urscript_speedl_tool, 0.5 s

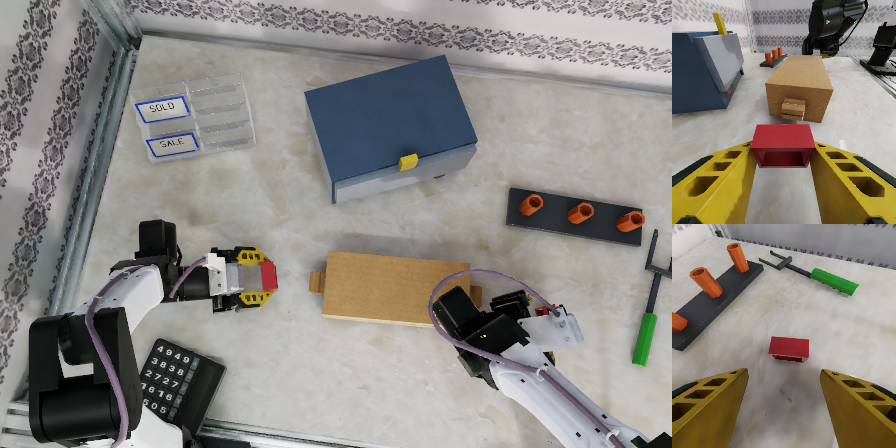R 329 894 54, 69 66 30, 33 8 -94, 69. L -119 889 129, 96 26 11, 12 0 -99, 46. Camera 946, 0 97 24, 100 0 0

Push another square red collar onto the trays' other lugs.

speedl(in_tool([0.000, 0.004, 0.040, -0.12, 0.03, 0.03]), a=5) # right
rq_move(65) # right
speedl(in_tool([0.000, 0.000, 0.000, 0.00, 0.00, 0.00]), a=5) # left
rq_move(255) # left
